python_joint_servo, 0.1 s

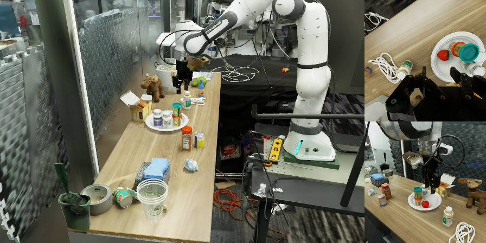R joints -16 13 8 -116 -3 131 15, 590 -91 150, 2 0 -100, 37 93 1, 55. Camera 201 1320 769, 23 -85 -48, -96 -27 0
arm.servo_j([-0.279, 0.229, 0.131, -2.027, -0.053, 2.281, 0.267])
arm.gripper.move(0.055)

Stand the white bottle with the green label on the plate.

arm.servo_j([-0.315, 0.274, 0.112, -1.968, -0.049, 2.250, 0.201])
